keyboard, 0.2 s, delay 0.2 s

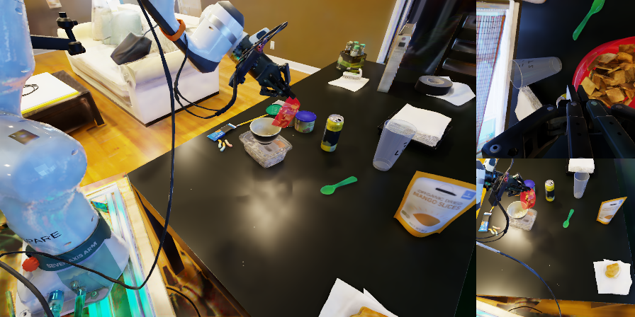R 155 344 690, 73 60 -31, -55 80 24, 3. Camera 612, -2 65 76, 100 3 0

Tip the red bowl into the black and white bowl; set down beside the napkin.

> a8 f1 w4 k2 l4 x3
